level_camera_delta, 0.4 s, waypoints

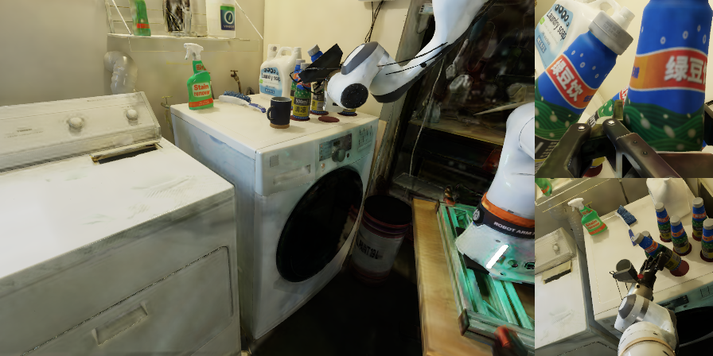R 227 125 1041, -2 -4 100, 76 -65 -1, 65. Camera 308, 2 49 87, 100 -4 0

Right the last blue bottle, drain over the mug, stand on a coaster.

R540530540494500577460
